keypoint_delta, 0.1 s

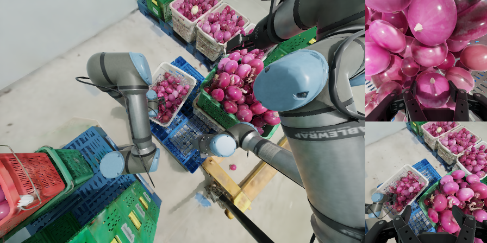R 239 325 356, -9 88 46, 98 0 19, 88. L -190 1023 347, 0 100 0, 25 0 -97, 69. Camera 1381, 6 98 20, 100 -7 0

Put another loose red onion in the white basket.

L500503500490499539510499461
